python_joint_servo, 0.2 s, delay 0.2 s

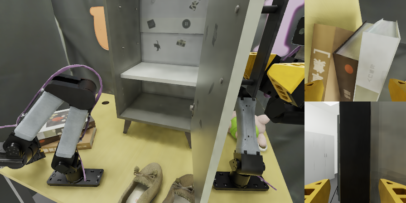R joints 175 48 47 55 60 -51, -167 -151 498, -21 89 40, 97 22 1, 49. L joints 107 64 19 -25 65 -29, 97 512 92, 83 39 -39, 29 28 91, 69. Camera -407 3 561, 89 2 -46, 3 -100 0
right.servo_j([3.050, 0.835, 0.819, 0.961, 1.054, -0.885])
right.gripper.move(0.049)
left.servo_j([1.859, 1.119, 0.325, -0.439, 1.142, -0.499])
left.gripper.move(0.069)

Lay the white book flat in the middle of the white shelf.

right.gripper.move(0.050)
left.servo_j([1.892, 1.235, 0.311, -0.139, 1.257, -0.529])
left.gripper.move(0.068)
